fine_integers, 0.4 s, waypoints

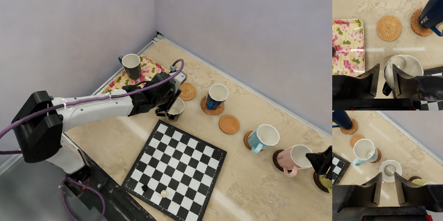R 519 -298 188, 59 54 -61, 67 -74 -1, 33. L 422 218 100, 70 2 -72, -3 -100 -5, 34. Camera 142 -1 762, 32 27 -91, 62 -78 -1
51864,-29810,18845,-23874,-9153,-11804,3337,42152,21750,9981,-28763,671,-11697,3419

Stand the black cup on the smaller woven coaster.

51865,-29810,18835,-23887,-9148,-11792,3438,42509,21479,10139,-28855,676,-11932,2987
